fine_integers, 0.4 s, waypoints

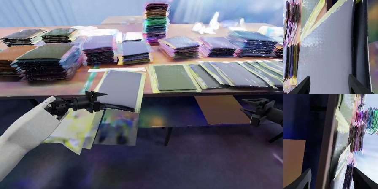R 551 -459 67, 85 40 -34, 31 15 94, 54. L 595 257 76, 59 -70 -41, -53 5 -85, 49. Base. Head 0 44. Camera 158 56 513, 73 1 -68, 0 -100 -2
55137,-45867,6656,11587,18342,12814,5402,59484,25716,7582,-12836,21456,-15938,4946,0,0,0,0,7651

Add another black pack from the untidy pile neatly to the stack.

55138,-45874,6644,11600,18258,12649,5422,56442,23352,7541,-12697,21356,-16025,5050,4,0,8,0,7641
